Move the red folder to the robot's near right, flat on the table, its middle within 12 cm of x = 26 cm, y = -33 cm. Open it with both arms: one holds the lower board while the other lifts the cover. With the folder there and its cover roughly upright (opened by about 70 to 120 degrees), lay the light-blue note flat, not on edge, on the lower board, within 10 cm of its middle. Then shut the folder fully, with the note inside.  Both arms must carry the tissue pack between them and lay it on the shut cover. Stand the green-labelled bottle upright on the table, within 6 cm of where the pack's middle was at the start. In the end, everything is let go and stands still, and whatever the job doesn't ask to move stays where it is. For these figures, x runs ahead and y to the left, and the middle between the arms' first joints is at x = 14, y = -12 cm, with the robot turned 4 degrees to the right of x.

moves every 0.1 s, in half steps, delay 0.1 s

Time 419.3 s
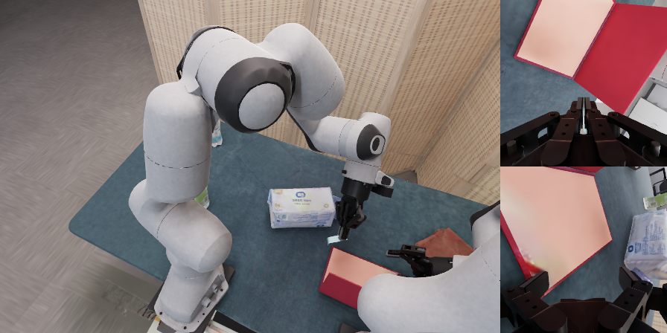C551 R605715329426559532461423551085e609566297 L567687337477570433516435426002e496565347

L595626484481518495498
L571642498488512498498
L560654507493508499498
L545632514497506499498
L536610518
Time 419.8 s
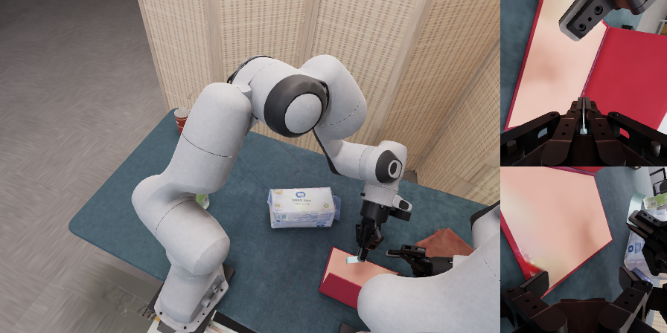C551 R605715329426559532461423551085e609566297 L581705330473562426507425434002e513582360

L526580520
L520560522506502500498
L515546524507502501498
L510538524507504501498
L507536523507504501498
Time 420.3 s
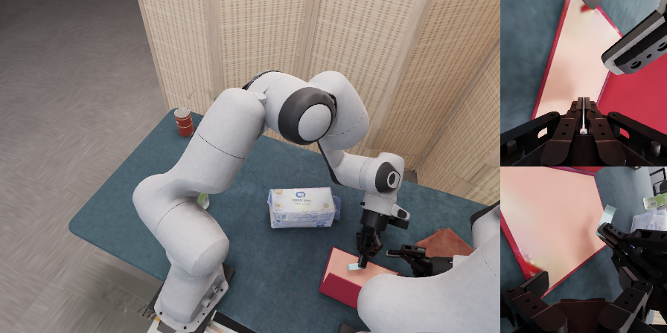C551 R605715329426559532461423551085e609566297 L585714329473560425506423436002e518590363

L505532522507502501498
L502532521507502501498
L502532521507502501498
L502530521507502501514
L503526516507502501511
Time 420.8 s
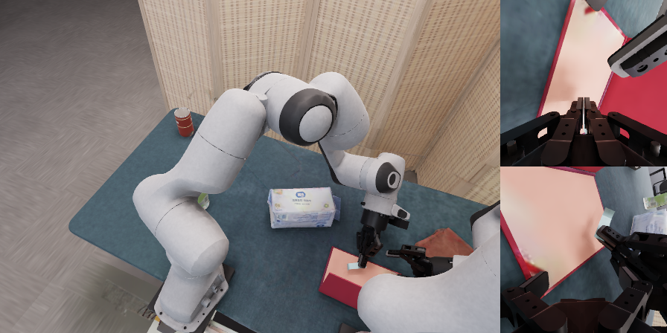C551 R605715329426559532461423551085e609566297 L585716330472561426506424435003e519591364

L505518511504500500509
L504508505
L502500514
L500498526
L497496538
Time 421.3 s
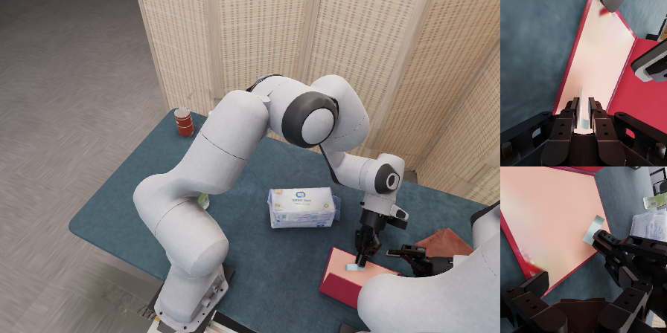C551 R605715329426559532461423551085e610566297 L585719333472563427505426433013e520593364

L495494545
L482470525502504499500
L470446500502508495500
L453408472506512489500
L437372453509518485500
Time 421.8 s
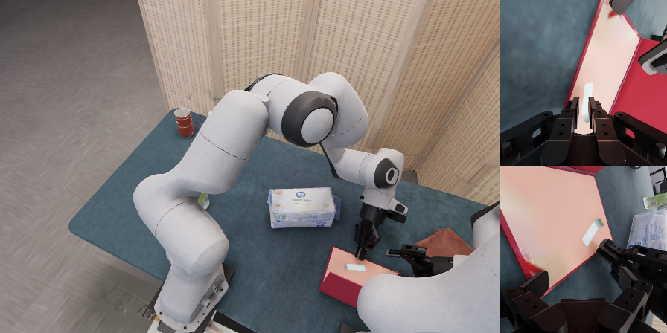C551 R606715329426559533461423551085e610566297 L586717337472565429504427432013e518591363

L421350442514520481495
L411342438516518480495
L404348436517516478493
L399360436517514478500
L397382431517514478500
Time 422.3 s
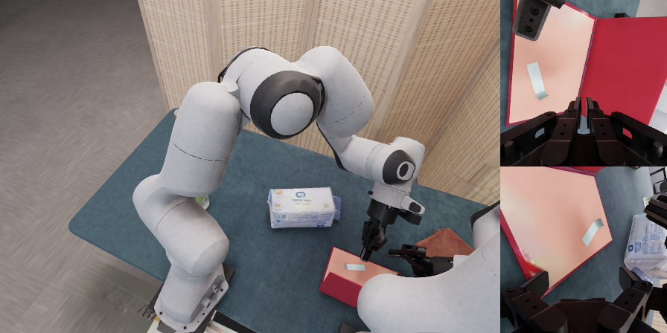C551 R606715329426559533461423551085e610566297 L579693327471573438487433427007e506572350

L395402427517514478500
L397422420517516478495
L398438417519516477495
L411462418516512480500
L422482422514508481500
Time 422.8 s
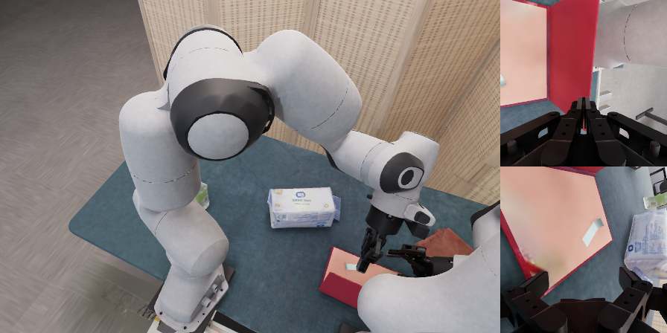C551 R606715329426559533461423551085e610566297 L568675311473581448469442425001e487557329

L441506442510504487500
L457520460507500491500
L469524483504498494499
L476520495
L478516500
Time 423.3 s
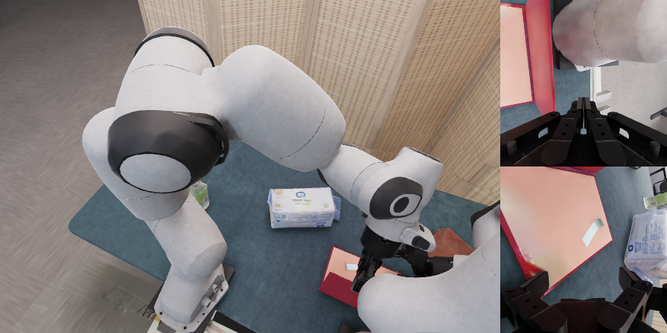C551 R606715329426559533461423551085e610566297 L562674301476586454462449423001e477554318

L481512501
L480510500
L480510500
L481508501
L484504504
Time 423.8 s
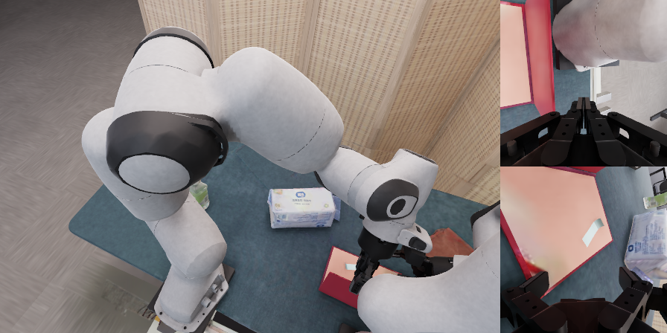C551 R605715329426559532461423551085e610566297 L561675300477586453463448423001e477554317

L491500504
L497498503
hold
hold
hold
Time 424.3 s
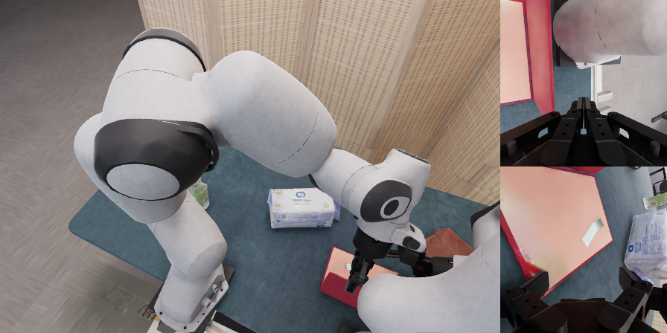C551 R605715329426559532461423551085e610566297 L559675301478586454463449422001e474554316

hold
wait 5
L502520499
L503538501
L503554503
L500566504
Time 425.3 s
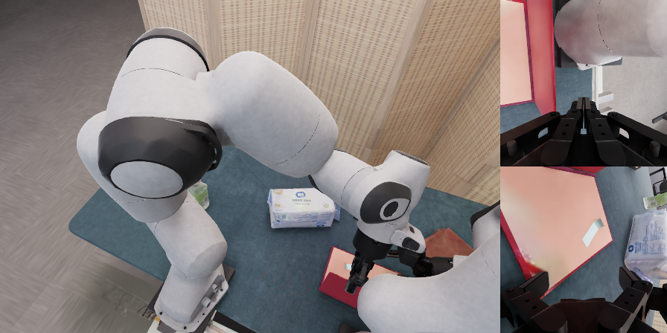C551 R605715329426559532461423551085e610566297 L560678301479586454463449422001e476554317

L508550525
L517532545
L533518562501504502499
L540516570
L551524574498504505499
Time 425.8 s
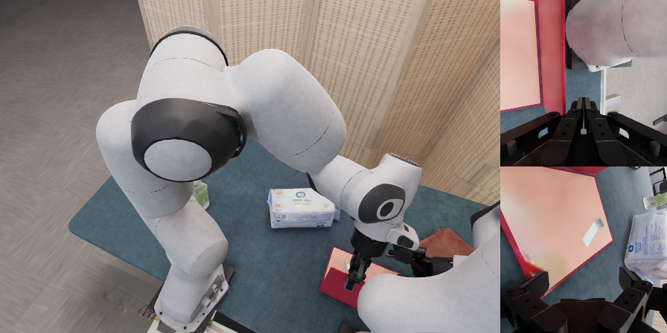C551 R605715329426559532461423551085e610566297 L562684306480586453463449422001e482555323

L557530574496504506499
L562538574494504507499
L564546571494502507499
R500490500 L563554567492502508499
R502480499 L561560563494502507499
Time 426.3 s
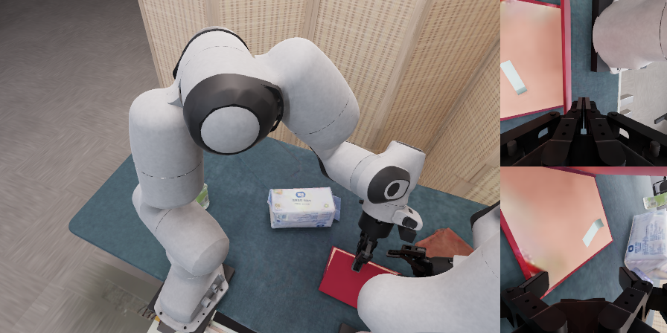C551 R605715329426559532461423551085e610566297 L571688319479585451463447423001e492560335

R526476489 L559568558494502507499
R551474481 L556574555494504507499
R576476474 L550582551494504507499
R596482470 L543588549494504507499
R581478486497500499493 L533586542494504507499
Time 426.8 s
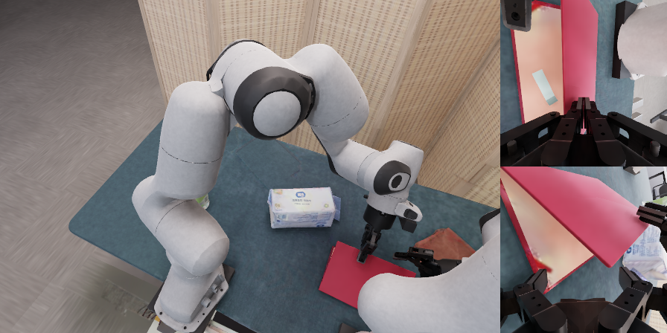C551 R608713326426559532460423550085e609565295 L579698327477582448465443426001e503568347

R556472500498496501493 L526582535496504506499
R533470512498492501488 L520566526498504505499
R521466519498488501493 L517552521502504504499
R517462521498488501488 L513540516503504503499
R517460521500488500493 L511534517505506502499
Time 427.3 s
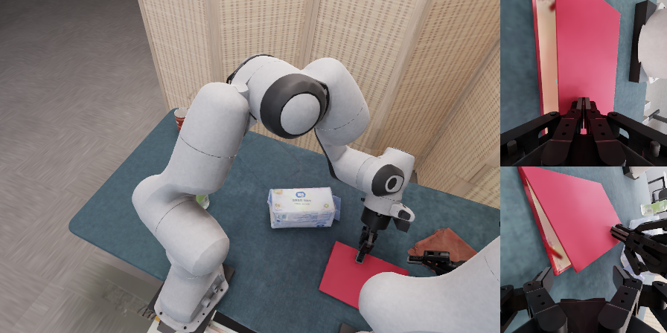C551 R617708324425558530458422547070e610565292 L582711332475578442467437430001e512579357

R516458522499488498488 L509532516505506502499
R517458521499488498492 L507534517505506502499
R512460528499486498488 L506532515505506502499
R506462534499484498494 L504532516508506503499
R492470549501478497490 L504526516508506503499
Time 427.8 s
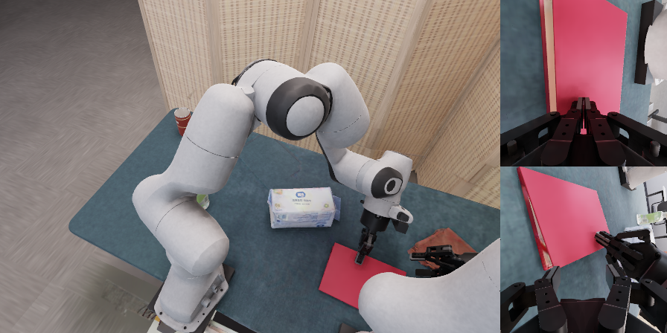C551 R618703325423558526455421542055e608563291 L583714332475577441467436430001e514582359

R480476561501472497495 L504524516508506503499
R471482571503468497490 L504504516508504503499
R466486575504466498495 L504484516508504503499
R465490578504464498490 L481452527511500500499
R467492577504464498495 L454420539513494501499
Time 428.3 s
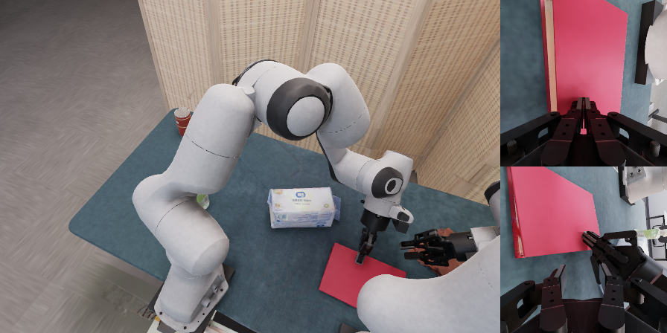C551 R611699335419557514448420529039e605563294 L584714333475577442467437430001e513581358

R469496576506464498491 L405398557517486499499
R470500578506464498495 L363384571519478499499
R470502578506464498490 L333384577520474496514
R470502578506464500494 L318388577522472495500
R468502579506464500491 L312402575524470494500
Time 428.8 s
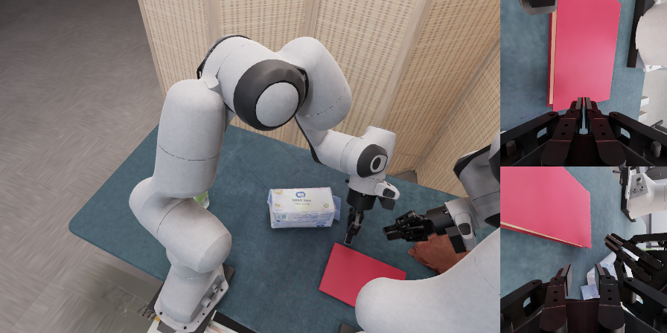C551 R602697348419558499442420513027e602564299 L571699344484582444473442423008e498567350

R469502580506464500495 L313414570524470494493
R470502582508462499491 L314430568523470493491
R468502583508462499494 L317442564523472493494
R468502585509462501491 L320458563520472491500
R467502586509462501495 L324468561520472491500
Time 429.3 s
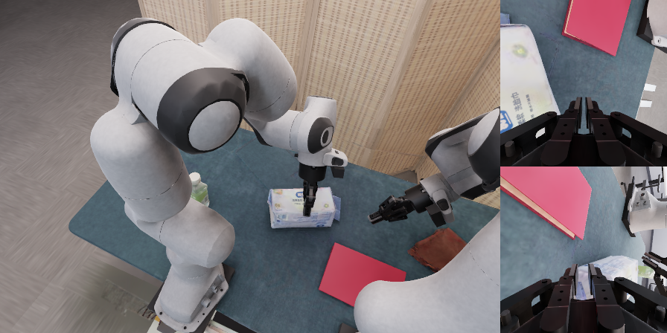C551 R594697359421559484441420496013e600567306 L539687360497588453487453413006e475554327

R467504586506464500492 L328480561518472490500
R467504586506464500495 L331488563518472492500
R472504579506468500493 L367518550519478494500
R476502573506472500500 L402546535516482496500
R485502558504478500500 L448562511513490499500
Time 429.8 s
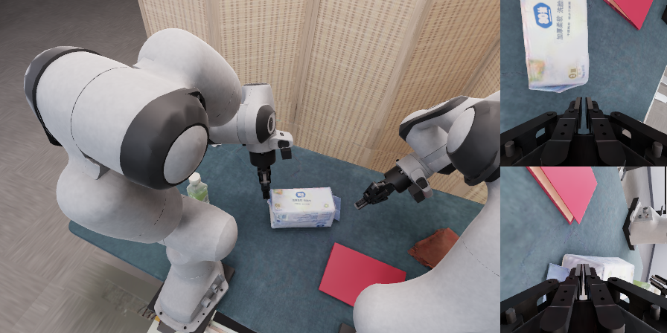C551 R586696370426561472443420481003e598571313 L513685372510592461501461408006e464554312

R493502546503484501500 L481566497507496501500
R501502534503490501500 L498546494
R505502528502494499500 L507528495
R506500524 L510514498
R505498522 L510506498
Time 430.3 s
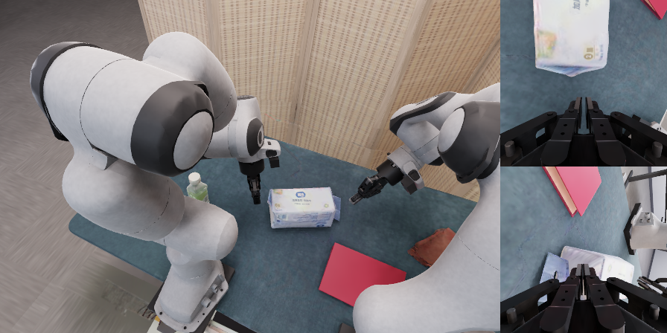C551 R584697375428561466445421474001e598574317 L506695374512593467505466406006e464553316

R505498522 L512502497
R505498522 L512500497
R501498519 L510500498
R499500513 L504500500
R499502507
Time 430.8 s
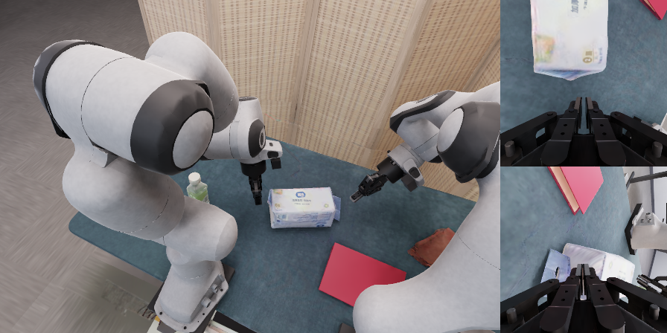C551 R584696377429562466445421472001e598574318 L507695373512594467504466406006e465553316

hold
hold
hold
hold
hold
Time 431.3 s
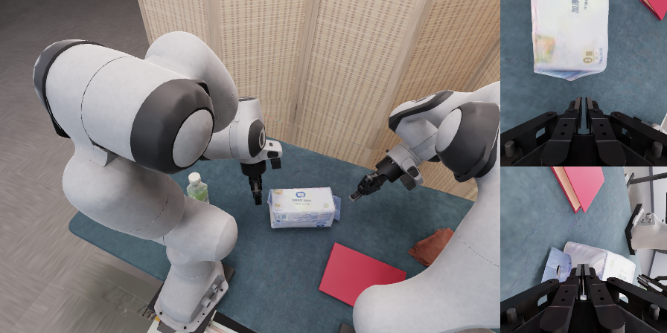C551 R584697378429561465445421472001e598575319 L507695373513594467504466406006e465553317

hold
hold
hold
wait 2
R488514497 L504532498504500500500
R474532496 L506566498510500502500
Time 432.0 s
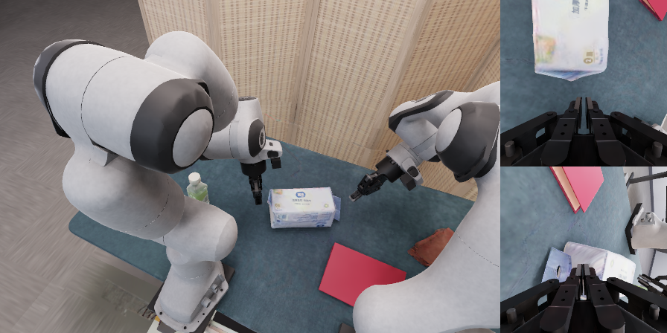C551 R584697378429561465445421473001e598575319 L507695374513594467505467406006e465553318

R461548495 L507596495512500502500
R454564493 L505614487512502503500
R455556495 L507588486508504503500
R460542497 L512556488503504503500
R459524500503506501499 L524524496
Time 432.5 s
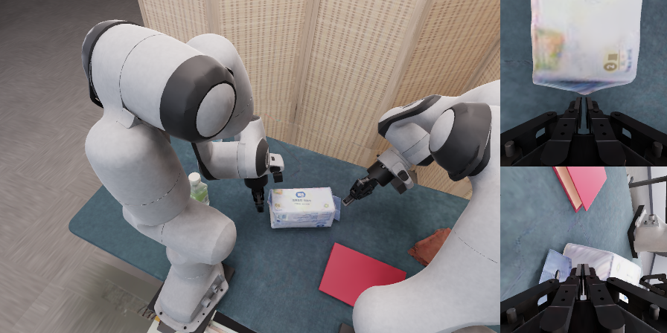C551 R578703377430561462446421473001e598577321 L509710374512596475507474404006e472554331

R458514503504508500499 L536506504
R458510503504508500499 L544498507
R455510502504508500499 L545498505
R463508500504508498499 L537500500
R470508500506508498499 L530500498
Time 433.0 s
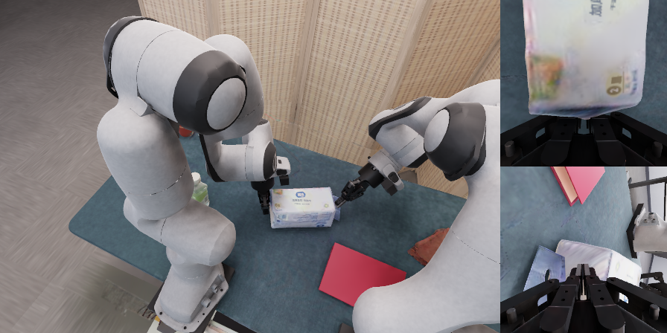C551 R572704377430560462447420473001e596578322 L514711374511596475504474403006e475555335

R478506499506508498499 L518502497
R480506500506508500499 L514500498
R482500499504508500499 L514494498
R482496499504508500499 L514488498
R482480499504508500499 L514472498
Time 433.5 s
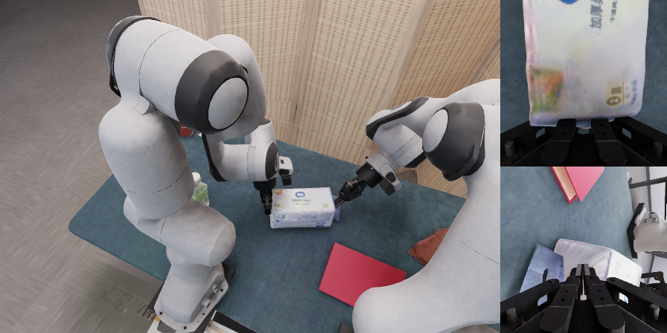C551 R571704377430560461446420473001e596577322 L515711374511596475504474403006e475555335

R482466499504508500499 L514456498
R482448499504508500499 L514438498
R481436495504508500499 L513422499
R479434491503506503499 L509424501
R477440486502506504499 L505430502
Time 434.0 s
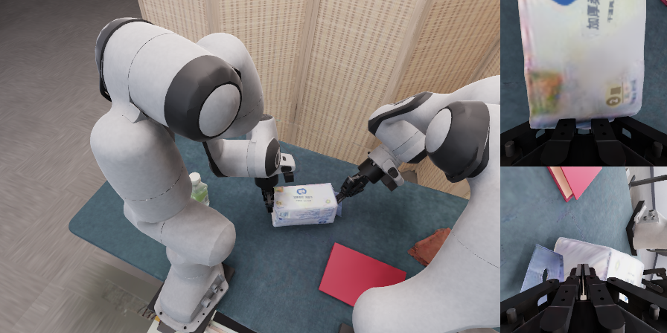C551 R572699379431562463444422472001e595575320 L517707374512596474505473404006e473554331

R475458482500506504499 L501446502
R472474479498504505499 L500462500
R472486479498504505499 L497474499
R473492481499504507499 L497478499
R473494481499504507499 L500480500
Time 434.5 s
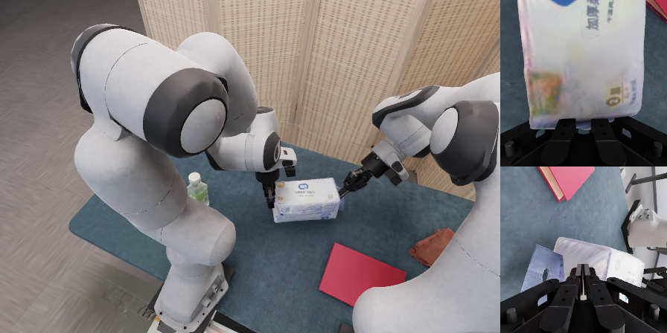C551 R572694379431563464443423472001e593572316 L517701374512596474505474404006e469553324

R473494483500504506499 L500480500
R476492489500504506499 L501482502
R478492494 L505484502
R481492497 L507488501
R482494499 L507490501
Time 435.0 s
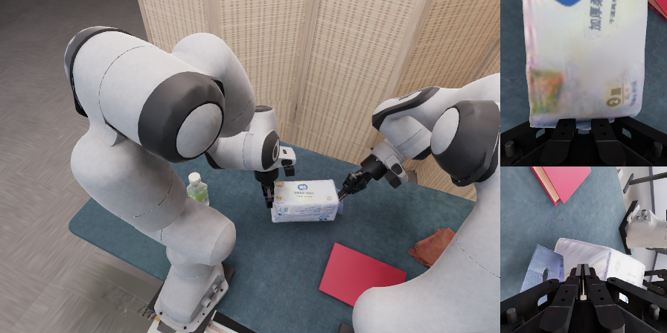C551 R571694377431562464444422473001e593571316 L516700374512596474505474404006e468553322

R482494499 L507490501
R482496499 L507492501
R482496499 L507492501
R482496499 L507492501
R482496499 L510492502
R482496499 L510492502
R482494499 L510492502
R482494499 L510492502
R482494499 L510492502
R484494494 L513490499502502499500
R489492489502504504499 L515490494
R496490476503508503499 L523488484502506499500
R503490462504510505499 L532488473504508498500
R516488441506514504499 L547486456504512498500
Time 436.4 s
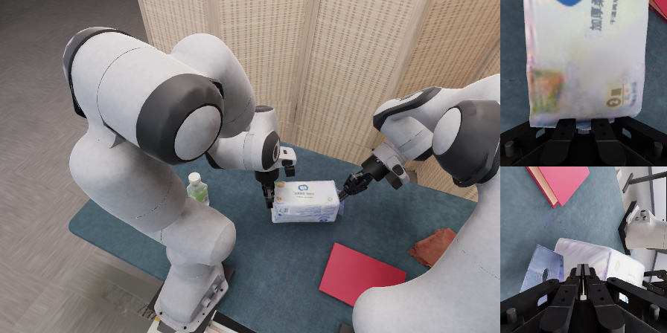C551 R572693375430562464444422474001e593570314 L517700373511596474504474404006e468553321

R525488426510516502499 L558484443506514498500
R537488408512520502499 L570482429506516498500
R543486395513522501499 L577482420507518495500
R544488388515524500499 L582482416507520495500
R544488384515524500499 L581484414507520495500
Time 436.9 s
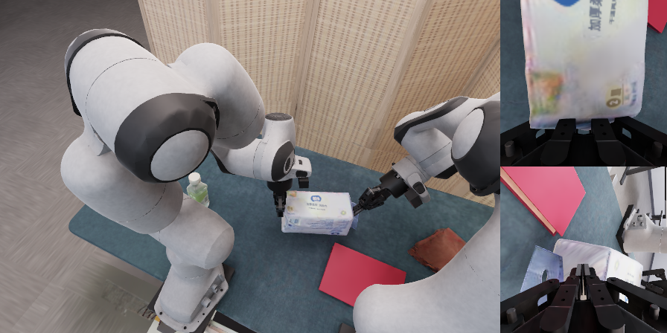C551 R581691360426561471442421479001e593564304 L525698363507597476493476403006e467553317

R542492384514524498499 L582488416508518494500
R544494384516524497499 L585492419508518494500
R544498384516524496499 L588496420508518492500
R547502380514522496499 L592498420506520493500
R548506378513520495499 L596502418506520493500
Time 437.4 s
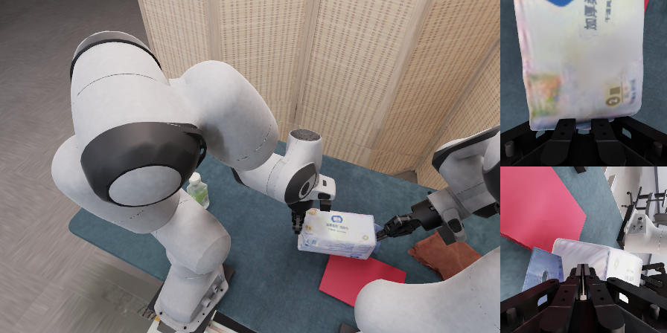C551 R590690340423562485440421485001e592558290 L536697349504598479481480404006e466554313

R548510378513518495499 L598508418504518494500
R548514378513518495499 L600514417502518495500
R549516379513518495499 L600518417502518495500
R540520394511514495499 L589522428502516495500
R534524410508512494499 L580526438500514496500
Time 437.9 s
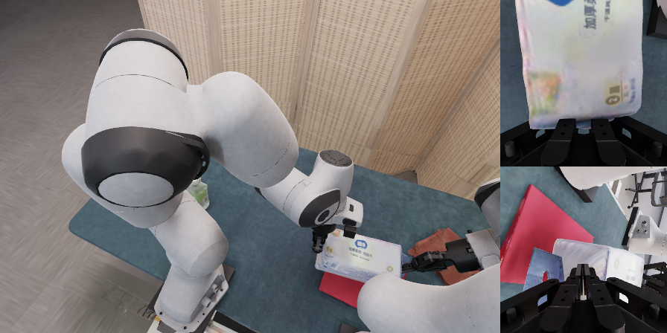C551 R603691316422563501437423491001e591555278 L550697333503599483467485407006e471554314

R518530440507504495499 L559534460498508496500
R507536465507500495499 L545540477497504497500
R499542481505496496499 L531546487
R495548489504494498499 L527546491
R494548492503494501499 L525540492
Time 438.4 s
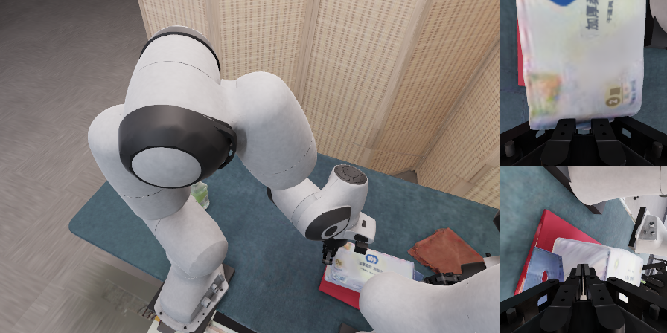C551 R607695307424565507435424493001e592555275 L555702328503599484462486408006e479555320

R496546495 L526534494
R496536500 L526524495
R497528503 L525516498
R499520507 L526508500
R499518509 L526506500
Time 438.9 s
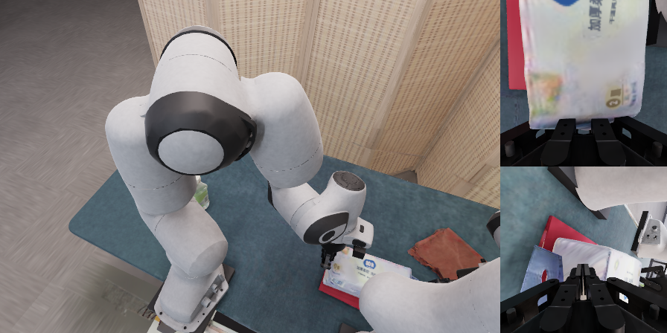C551 R606699305423564505436424493001e596556278 L555707327502599483462485409006e484556324

R512514503 L515500505
R523510499 L502498510
R536510493 L488498514
R547508487 L475498517
R552504485 L465494519
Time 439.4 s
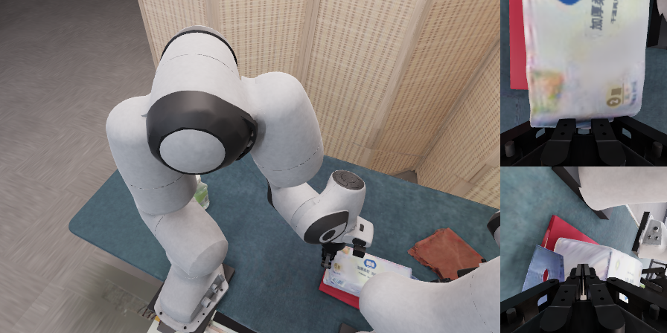C551 R607700306424564506435424491001e597557279 L556707327503598483463485408006e484556324

R554498479 L455492523
R565472479 L441480525503504501500
R576448479 L429472528502504506500
R587430479 L404450540501504508505
R592416481 L388430554500502511505
